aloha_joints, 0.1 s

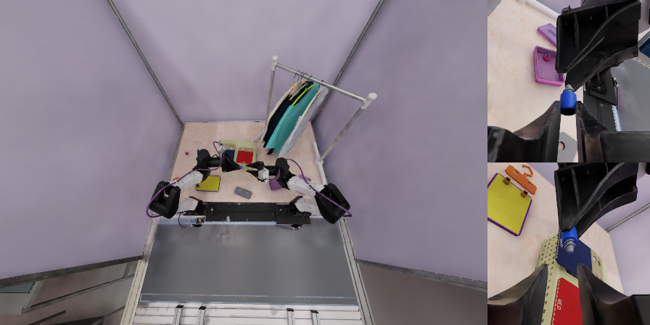R joints 36 68 23 43 -53 -47, 200 -15 206, 2 100 -1, 71 0 70, 30. L joints -22 73 30 43 65 -30, 209 45 216, 4 -100 0, -86 -3 50, 15. Camera -164 -15 962, 47 3 -88, 1 -100 -3
[-0.391, 1.276, 0.515, 0.757, 1.142, -0.521, 0.16, 0.622, 1.186, 0.398, 0.751, -0.931, -0.816, 0.33]

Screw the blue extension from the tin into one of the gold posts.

[-0.300, 1.166, 0.479, 0.540, 1.182, -0.587, 0.00, 0.725, 1.233, 0.530, 0.481, -0.899, -1.046, 0.33]
